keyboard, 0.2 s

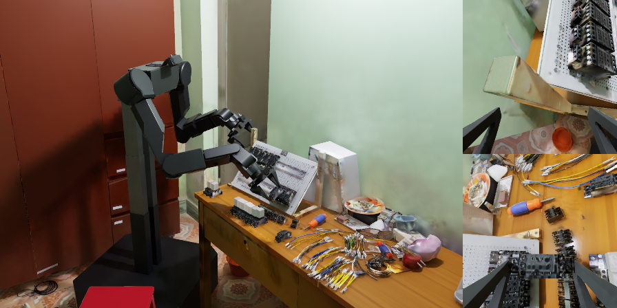R 170 756 1622, 68 67 -30, -70 46 -55, 69. L 86 669 2044, 73 62 -29, -61 39 -69, 99. Camera 874, 0 34 94, 100 0 0

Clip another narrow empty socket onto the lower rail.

R> a5 r1 w24 i4 l5 x15
